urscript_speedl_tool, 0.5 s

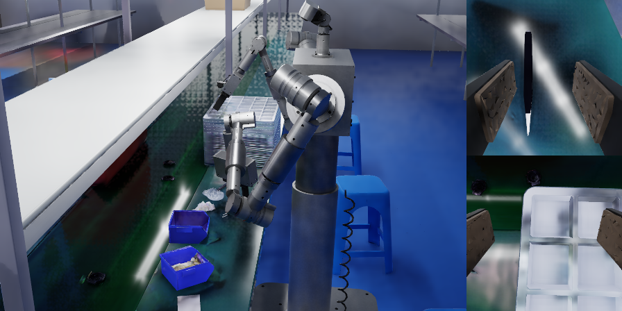R -61 589 2238, -54 84 7, 12 -1 99, 78. L 25 795 1758, 15 97 18, 77 0 -64, 43. Camera 854, 0 34 94, 100 0 0

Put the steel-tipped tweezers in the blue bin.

speedl(in_tool([0.000, 0.000, 0.000, 0.00, 0.00, 0.00]), a=5) # right
rq_move(1) # right
speedl(in_tool([-0.039, -0.025, 0.023, 0.00, -0.17, 0.02]), a=5) # left
rq_move(168) # left
